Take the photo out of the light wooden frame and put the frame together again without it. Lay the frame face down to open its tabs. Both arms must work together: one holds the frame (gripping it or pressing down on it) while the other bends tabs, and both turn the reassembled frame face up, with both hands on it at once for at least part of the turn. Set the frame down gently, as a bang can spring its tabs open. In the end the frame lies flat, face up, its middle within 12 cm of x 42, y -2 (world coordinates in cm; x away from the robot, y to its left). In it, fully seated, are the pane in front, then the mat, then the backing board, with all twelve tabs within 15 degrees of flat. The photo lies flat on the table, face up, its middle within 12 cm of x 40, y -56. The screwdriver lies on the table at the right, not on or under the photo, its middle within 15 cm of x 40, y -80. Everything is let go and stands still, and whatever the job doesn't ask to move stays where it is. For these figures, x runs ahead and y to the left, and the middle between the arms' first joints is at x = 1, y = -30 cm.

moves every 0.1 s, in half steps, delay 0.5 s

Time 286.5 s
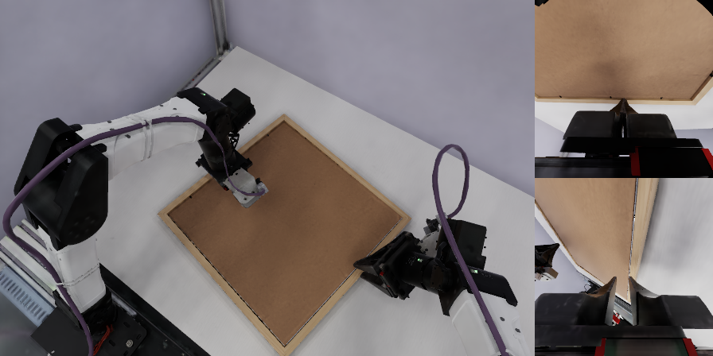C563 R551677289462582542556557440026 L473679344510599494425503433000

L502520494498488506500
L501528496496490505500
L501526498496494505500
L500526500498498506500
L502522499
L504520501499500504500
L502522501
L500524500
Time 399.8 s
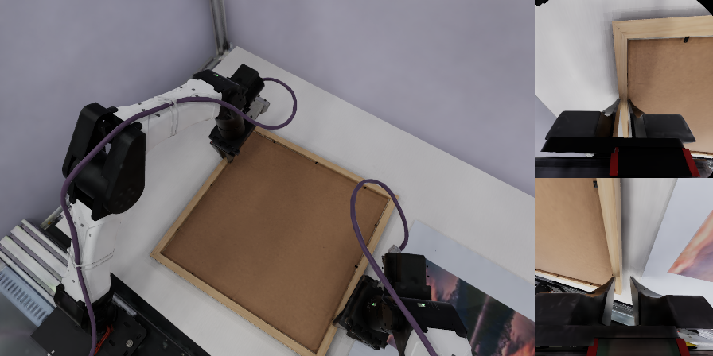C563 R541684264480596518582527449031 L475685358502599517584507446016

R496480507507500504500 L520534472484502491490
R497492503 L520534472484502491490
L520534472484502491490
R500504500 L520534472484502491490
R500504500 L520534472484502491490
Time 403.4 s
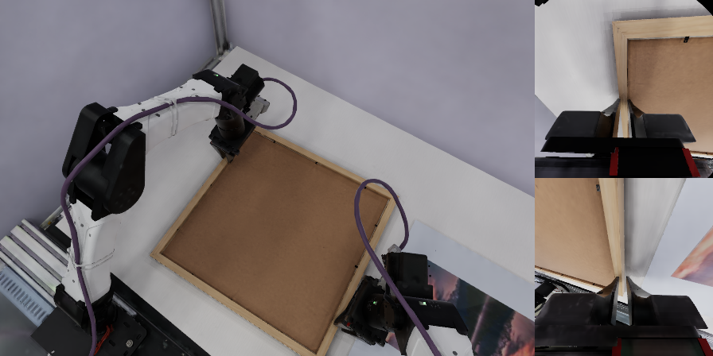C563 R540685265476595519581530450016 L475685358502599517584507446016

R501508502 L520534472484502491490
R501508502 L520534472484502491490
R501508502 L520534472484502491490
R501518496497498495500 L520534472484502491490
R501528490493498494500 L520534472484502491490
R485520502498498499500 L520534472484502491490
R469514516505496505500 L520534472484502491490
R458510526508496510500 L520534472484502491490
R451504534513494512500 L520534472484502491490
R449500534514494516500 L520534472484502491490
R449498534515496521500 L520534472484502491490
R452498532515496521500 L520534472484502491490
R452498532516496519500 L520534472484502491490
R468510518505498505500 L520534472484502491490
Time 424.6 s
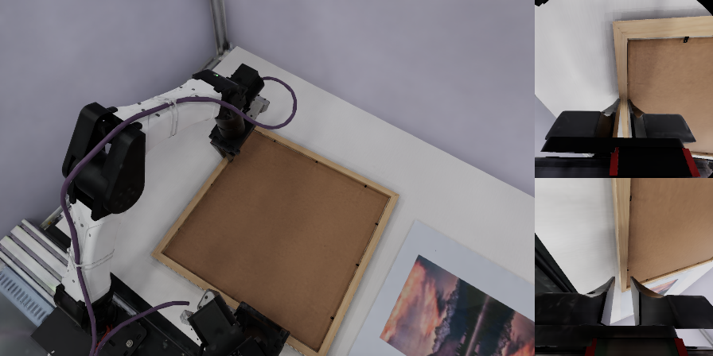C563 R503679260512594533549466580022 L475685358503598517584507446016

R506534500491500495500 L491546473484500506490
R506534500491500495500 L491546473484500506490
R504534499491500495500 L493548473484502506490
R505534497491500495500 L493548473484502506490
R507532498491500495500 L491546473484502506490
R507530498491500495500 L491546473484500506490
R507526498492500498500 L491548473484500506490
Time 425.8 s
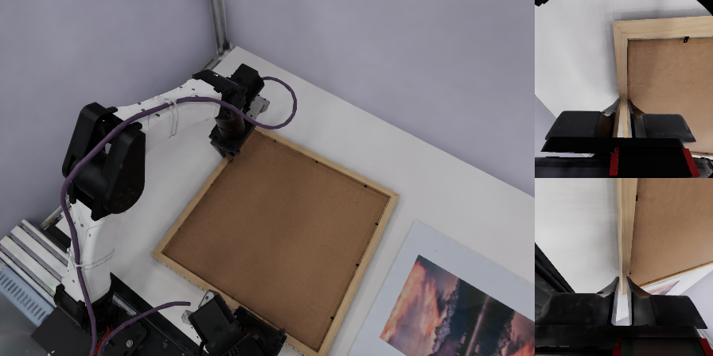C563 R503682260513594531549467581016 L475685358503598517584507446016

R501508498 L491548473484502506490
R501508498 L491546473484500506490
R504518493494498500500 L491546473484500506490
R508528486489498501500 L493548473484502506490
R517522507496500499500 L491546473484500506490
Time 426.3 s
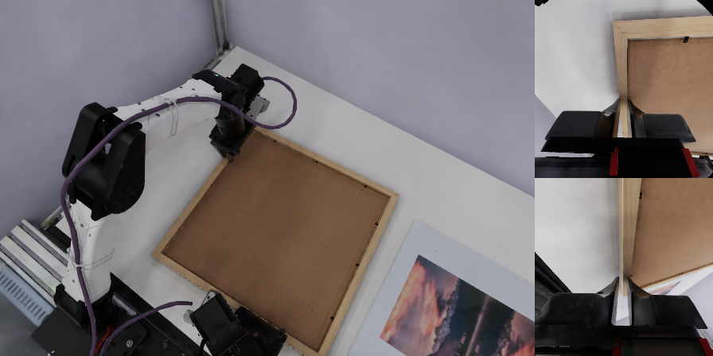C563 R503684259514594530548467581016 L475685358503598517584507446016

R524514525505500495500 L493546473484502506490
R529510537510502494500 L491546473484500506490
R534506549514504494500 L493546473484500506490
R534502549517504490500 L491548473484500506490
R500500500500500500500 L491548471484502506490
R500500500 L491546471484502506490
L491546473484502506490
L491548473482502505490
R502498501500500500515 L491548473484500506490
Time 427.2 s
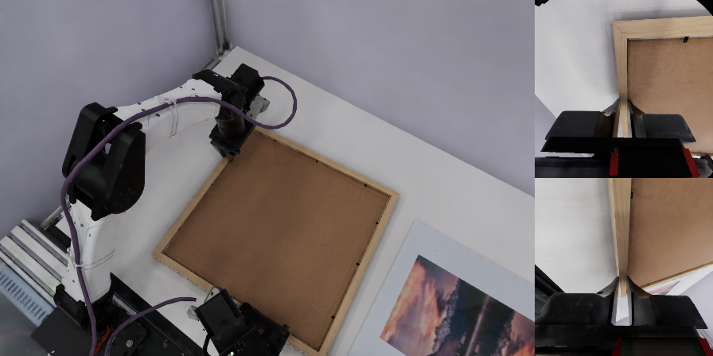C563 R505684261514594531549466581016 L475685358503598518584507447016

R501496502500500500515 L490548475483500508490
R503492503490500506512 L491548473483500508490
R501486502480498513500 L490548475483500508490
R498478501469496521500 L490548475483500508490
R491470502466494524500 L490548475483500508490
R487468494462492527500 L490548475483500508490
R488470491462492527500 L490548475483500508490
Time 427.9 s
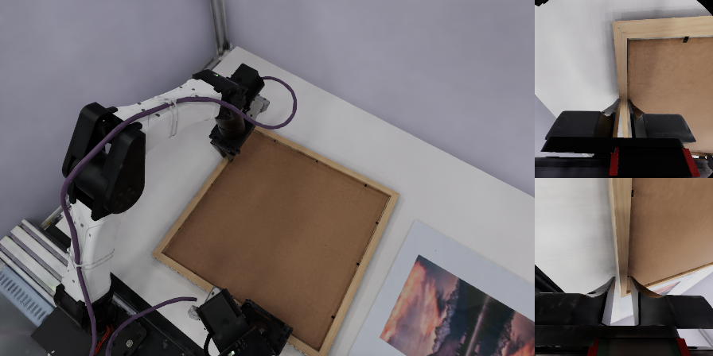C563 R506685261514595529550468581031 L475685358503598518584507447016

R491468489472492519500 L490548475483500508490
R495466488482492512500 L488548474483500508490
R495464486490492508500 L488548474483500508490
R495462486493492504500 L490548475483500508490
R494460492496494505500 L490548475483500508490
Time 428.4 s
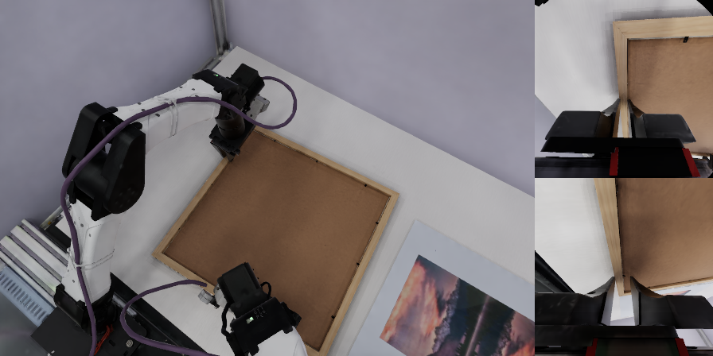C563 R507684263502599510554490584032 L475685358503598518584507447016

R495458495499494504500 L490548475483500508490
R495462496499494504500 L490548475483500508490
R494464498501496504500 L490548475483500508490
R492466500503496505500 L490548475483500508490
R491468502503496505500 L490548475483500508490
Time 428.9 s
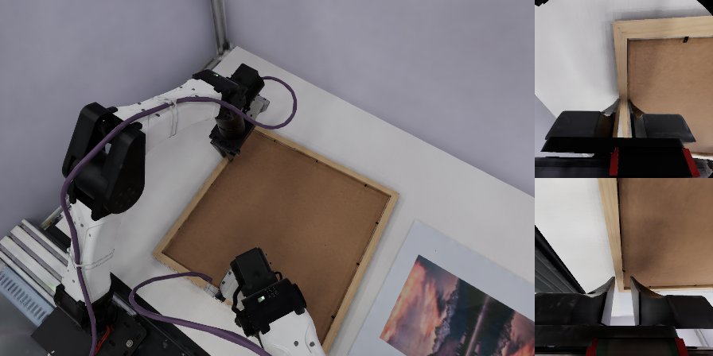C563 R508682262499600503553499585032 L475685358503598518584507447016

R492468500503496505500 L490546475483500508490
R492468500502496507500 L490548475483500508490
R491470502503496505500 L490548475483500508490
R494474500503498505500 L490548475483500508490
R495480503 L490548475483500508490
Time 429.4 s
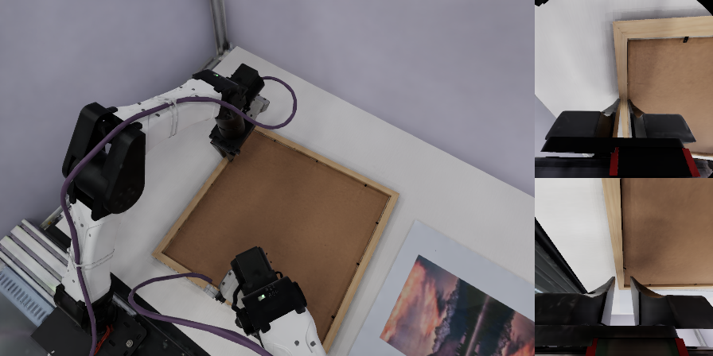C563 R508681261499600501553499585032 L475685358503598518584507447016

R496488499 L490548475483500508490
L490546475483500508490
L490548475483500508490
L490548475483500508490
L490548475483500508490
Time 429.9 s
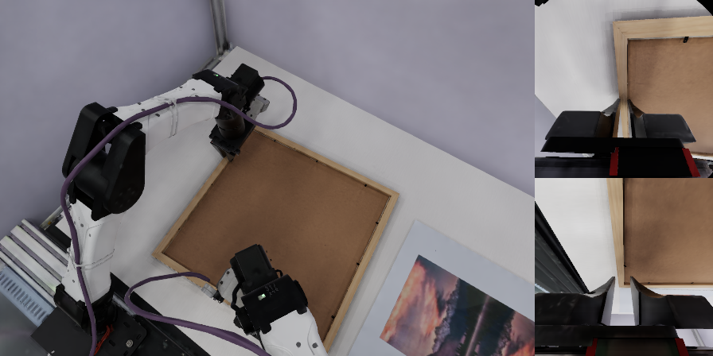C563 R507677262497600502552500586032 L475685358503598518584507447016

L490548475483500508490
L490546475483500508490
L490548475483500508490
L490548475483500508490
L490548475483500508490
L490548475483500508490
L490548475483500508490
L490548475483500508490
L488548474483500508490
L490548475483500508490
L490548475483500508490
R496490499512500493500 L490548475483500508490
R490478497524500488500 L490548475483500508490
R487486494536500483500 L490548475483500508490
R486494492543500481500 L490548475483500508490
R492508500538504481500 L490548475483500508490
R499516510533508484500 L490548475483500508490
R503518518528508487500 L490548475483500508490
R505516514526508488500 L490546475483500508490
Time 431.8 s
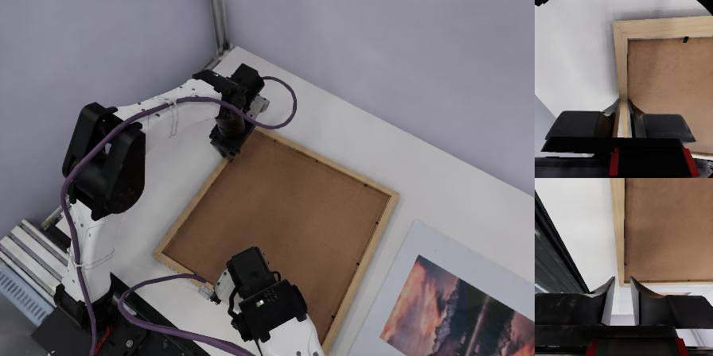C563 R506675261499600508550494587032 L475685358503598518584507447016

R501514511524506490500 L490548475483500508490
R498510508523506492500 L490548475483500508490
R500506508521506493500 L488548474483500508490
R502500509516506496500 L488548474483500508490
R506496510513506497500 L490548475483500508490
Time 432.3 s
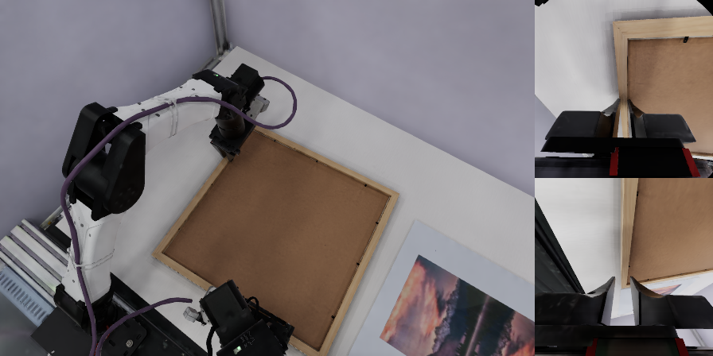C563 R504678259507597524547476585032 L475685358503598518584507447016

R506494508511506497500 L490548475483500508490
R507494504509504496500 L490548475483500508490
R508494502509504496500 L490548475483500508490
R508494502507504496500 L490548475483500508490
R506494502507504498500 L490548475483500508490
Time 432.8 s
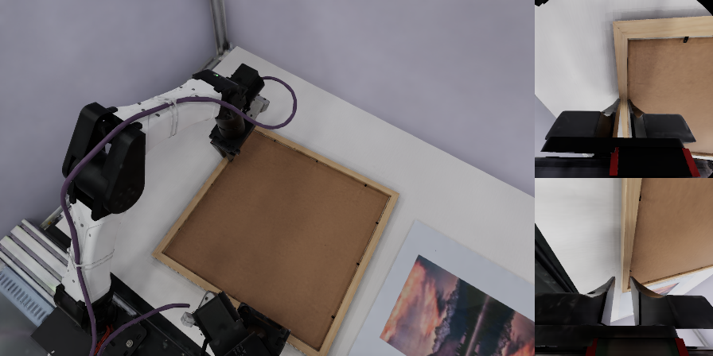C563 R503680260509595529547470583032 L475685358503598518584507447016

R501496502 L490548475483500508490
L490548475483500508490
L490548475483500508490
L490548475483500508490
L490548475483500508490
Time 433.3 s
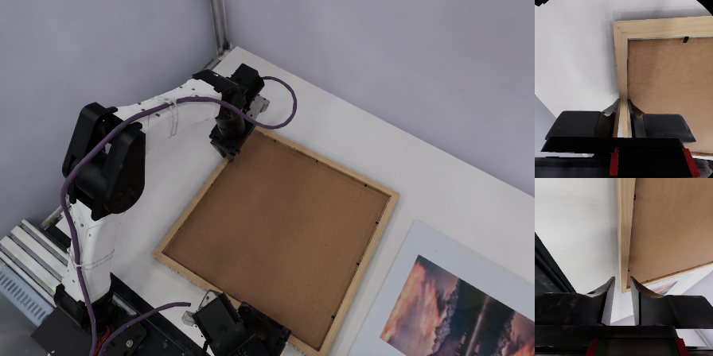C563 R504679260511594532548467581032 L475685358503598518584507447016

L490548475483500508490
R500506500498500499484 L490548475483500508490
R499510502498500499484 L490548475483500508490
R499518502496500499489 L490548475483500508490
R499524502 L490548475483500508490
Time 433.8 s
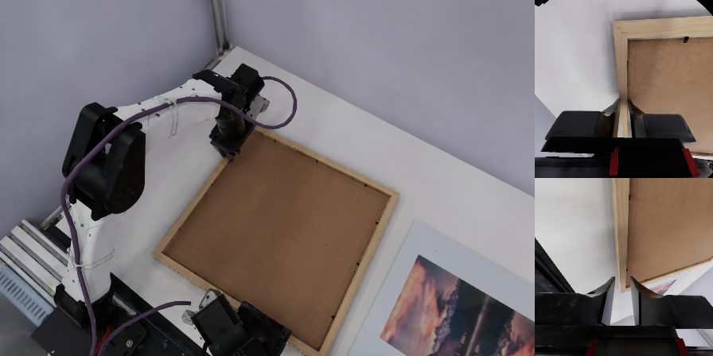C563 R504679260511594533548466581032 L475685358503598518584507447016

R500526500 L490548475483500508490
R502532499493500496500 L490548475483500508490
R503536497491502495500 L488548474483500508490
R503534497491502495500 L490548475483500508490
R503536497491502495500 L490548475483500508490
